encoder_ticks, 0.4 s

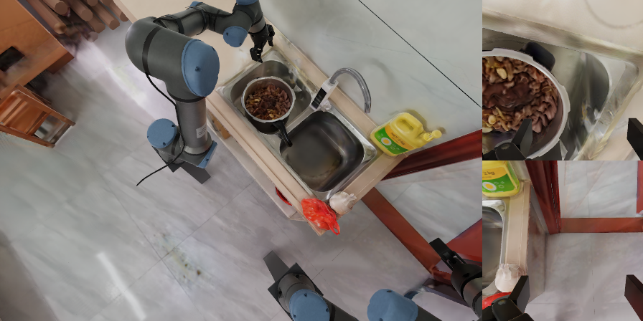R joints -73 -54 -113 -76 82 15, 377 -462 1128, 47 0 -88, -1 -100 0, 88. L joints -64 -105 -111 -50 72 -81, 586 448 825, 20 -25 -95, 95 29 13, 87. Camera 27 -29 1819, 14 17 -97, 76 -65 0
1218,1428,764,1189,2985,2214,88,1324,855,789,1475,2870,1126,87

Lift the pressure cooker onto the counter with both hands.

1218,1428,764,1189,2985,2214,88,1288,753,787,1540,2871,885,88
